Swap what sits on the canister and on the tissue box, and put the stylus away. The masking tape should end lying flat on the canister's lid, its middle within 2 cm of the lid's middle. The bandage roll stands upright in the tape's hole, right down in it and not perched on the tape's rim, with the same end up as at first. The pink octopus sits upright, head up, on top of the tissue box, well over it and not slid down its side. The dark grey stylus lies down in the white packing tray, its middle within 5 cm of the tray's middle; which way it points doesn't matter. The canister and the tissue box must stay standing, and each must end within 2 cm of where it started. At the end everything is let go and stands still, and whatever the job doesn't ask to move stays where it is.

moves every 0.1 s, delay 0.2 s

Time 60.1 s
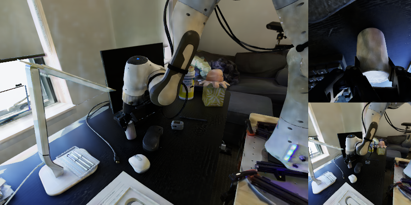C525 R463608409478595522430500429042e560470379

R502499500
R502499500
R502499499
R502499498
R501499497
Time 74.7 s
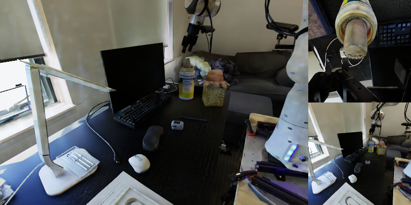C525 R550539516478596517436499423075e603451394

R506514441499495494493
R506515443499495494500
R506516444500495494500
R506517445500494494500
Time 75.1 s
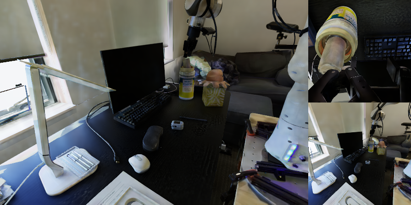C525 R549544501482598511442498419053e605448387

R506518446500494494500
R506519447500494494500
R505520449501493494500
R505521450501493494500
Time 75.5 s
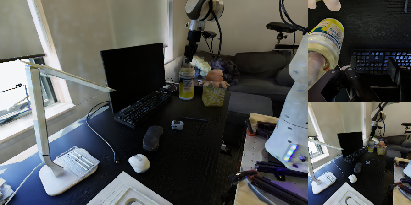C525 R549550487486599506448498415053e608447381

R505522450501493494500
R505523451501493494500
R506524452501494494500
R506525453501494495500
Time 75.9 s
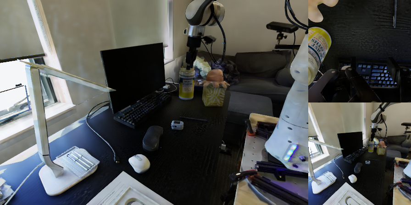C525 R548557475491600502455498411053e609446377

R506525454501494495500
R506526455502495496500
R505527457502495496500
R505529458502496496500
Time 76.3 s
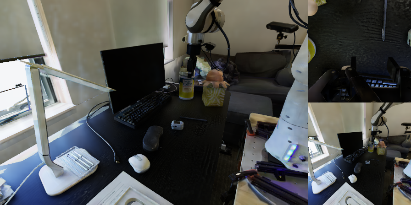C525 R548566463496600499461497408053e609445375

R505530459502496496500
R505532463503497497500
R505533467503498498500
R505526476503500498500
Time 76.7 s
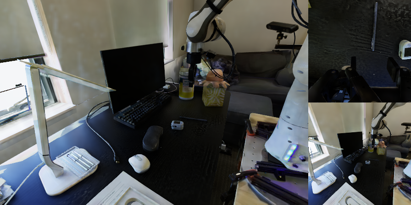C525 R547575453499600497466497406053e608445375

R505525483503500498500
R503524488503501499500
R502524491503501499500
R502523491503501499500
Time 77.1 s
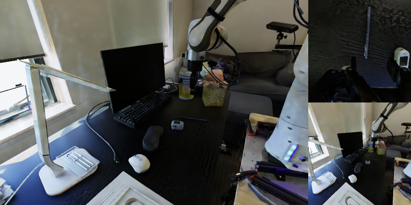C525 R548583448499600497467497406053e607446375

R501520492503501499500
R501517493
R501514493
R501513493
